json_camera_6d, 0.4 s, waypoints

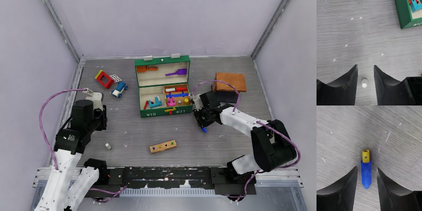R 226 91 1002, -20 14 97, 85 -47 24, 30. L -241 57 832, 8 -34 94, 100 7 -6, 24. Camera 955, -2 -50 -87
{"right": {"position": [0.226, 0.091, 1.002], "rotation": [-0.487, -0.873, 0.022, 0.851, -0.469, 0.238], "gripper": 0.030}, "left": {"position": [-0.241, 0.057, 0.832], "rotation": [0.044, -0.938, -0.343, 0.996, 0.068, -0.060], "gripper": 0.024}}

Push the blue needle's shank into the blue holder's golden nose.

{"right": {"position": [0.229, 0.103, 1.010], "rotation": [-0.495, -0.868, 0.050, 0.849, -0.470, 0.241], "gripper": 0.031}, "left": {"position": [-0.241, 0.057, 0.832], "rotation": [0.043, -0.938, -0.343, 0.996, 0.068, -0.060], "gripper": 0.023}}
